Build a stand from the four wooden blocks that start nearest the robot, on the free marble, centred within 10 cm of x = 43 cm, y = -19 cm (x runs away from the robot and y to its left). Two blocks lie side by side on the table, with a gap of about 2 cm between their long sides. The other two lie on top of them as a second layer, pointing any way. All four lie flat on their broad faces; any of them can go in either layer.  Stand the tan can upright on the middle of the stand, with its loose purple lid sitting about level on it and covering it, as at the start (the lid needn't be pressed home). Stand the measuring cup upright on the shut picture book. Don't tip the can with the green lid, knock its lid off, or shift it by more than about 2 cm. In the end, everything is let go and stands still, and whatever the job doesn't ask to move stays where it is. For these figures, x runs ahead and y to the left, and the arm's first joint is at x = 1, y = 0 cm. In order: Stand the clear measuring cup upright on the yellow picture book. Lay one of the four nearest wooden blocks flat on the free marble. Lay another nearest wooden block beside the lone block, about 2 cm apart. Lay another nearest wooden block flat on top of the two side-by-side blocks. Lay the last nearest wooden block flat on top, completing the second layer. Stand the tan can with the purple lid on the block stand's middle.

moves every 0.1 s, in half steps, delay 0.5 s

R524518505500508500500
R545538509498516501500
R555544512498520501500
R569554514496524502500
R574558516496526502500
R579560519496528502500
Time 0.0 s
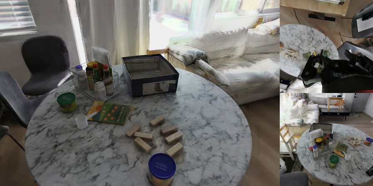C535 R371570377507599509411502546088e343479257

R581564518496530502500
R582564520496530502500
R580562520496530502500
R582560524496530502495
R583558526496530502495
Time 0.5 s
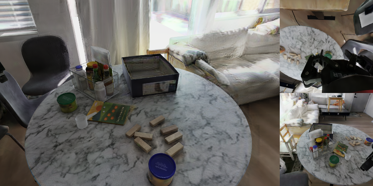C535 R380578379506600507417501555088e345477264

R582558529496530502500
R583558528497530503500
R584560530497530503500
R583560528497530503500
R583562528497530503500
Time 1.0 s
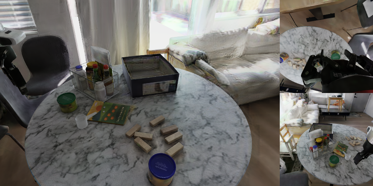C535 R394591381505600505428501569085e351475277

R584562530497530503500
R584562530497530503500
R586562529497530503500
R586564529497530503500
R581560527497528503500
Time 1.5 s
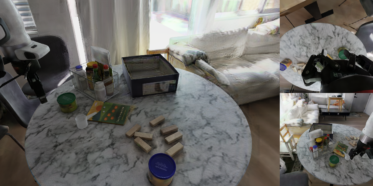C535 R407602384504600503441500581083e361475290

R562546524498520501500
R554538521498518501495
R547532519498516501495
R544526516498516501500
R543524514498514501500
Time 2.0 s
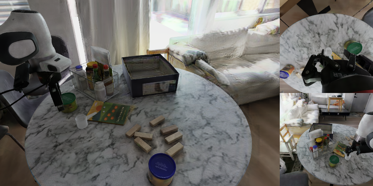C535 R421613387502600501456500590083e372479301

R538520512499512498500
R534518509499510498500
R530516509499508498500
R529514507499508498500
R529512507497508499500
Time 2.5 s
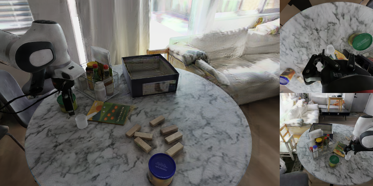C535 R429620390500600500466499594078e380483309

R526512506497508499500
R522508506497506499500
R519504503
R515502500
R513500499
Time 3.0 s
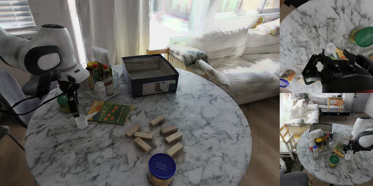C535 R432623391500600501470499595078e383485311

R513500499
R511498500
R510500498
R506500498
hold
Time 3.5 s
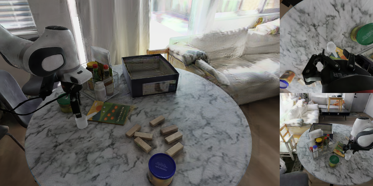C535 R434624391499600500472499596078e385486313

hold
hold
hold
hold
hold
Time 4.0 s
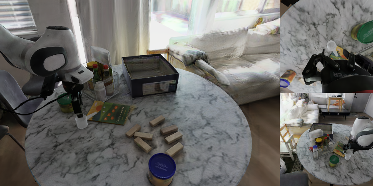C535 R436625391500600500473500596078e385486313

R494524496500500500494
R490548491502500499494
R490562491
R491570495
R495558498
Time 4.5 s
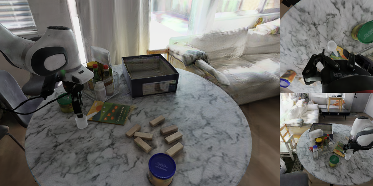C535 R436624391500600499473501596078e386487313

R498546501
R499526503
R500512504
R500504504
R500500504
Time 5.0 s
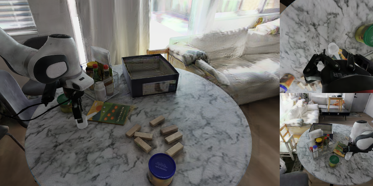C535 R434633390499600498473501596072e388489316

R499500503504500498460
R497502499502500499460
R496502495500500500460
R496502495500500500460
R497500497500500500460
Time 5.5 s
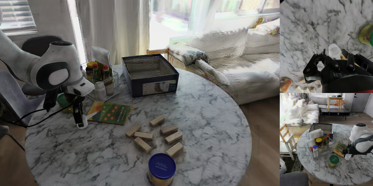C535 R435636390499600499473501596072e390491318

R497500497500500500460
R497500497500500500460
R497500497500500500460
R497500497
R497500497
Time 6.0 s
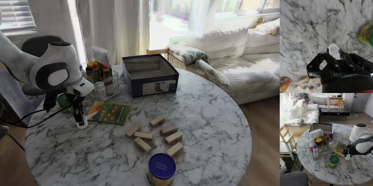C535 R435637390500600500473500596046e390491318

R497500497
R497500497
R497484497
R498468496
R499444498
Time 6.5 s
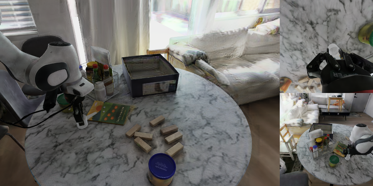C535 R435637390501600500473500596046e389491318

R500422500
R500430500
R497446499
R495468498
R493482499
R494488500
R495486504
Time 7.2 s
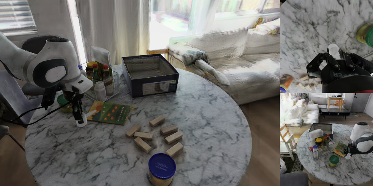C535 R435631390502600500473500596046e387489316

R498486505
R500488504
R502492506
R506496504
R505500502
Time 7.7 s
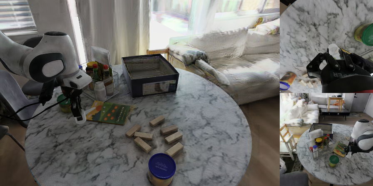C535 R435628389502600500473500596046e385487314

R505502502
R504504500
R503504501
R501504502
R501504502
